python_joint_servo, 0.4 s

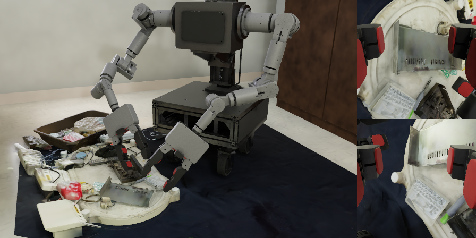R joints 125 -71 39 50 -94 43 -11, 575 -133 162, 27 62 -74, 20 -78 -59, 106. L joints -99 -99 138 -67 2 39 -79, 634 12 132, 46 -47 -76, 28 -73 62, 106. Torso joints 125. Base. Camera 1814 823 953, -81 -47 -34, -50 86 0
right.servo_j([2.183, -1.245, 0.677, 0.864, -1.648, 0.747, -0.193])
right.gripper.move(0.106)
left.servo_j([-1.734, -1.730, 2.402, -1.171, 0.030, 0.689, -1.378])
left.gripper.move(0.106)
torso.move(0.125)
base.move(0.000, 0.000, 0.000)

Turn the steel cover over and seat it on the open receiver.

right.servo_j([2.184, -1.255, 0.704, 0.815, -1.621, 0.729, -0.269])
left.servo_j([-1.749, -1.725, 2.433, -1.140, 0.059, 0.663, -1.446])
base.move(0.000, 0.000, -0.001)
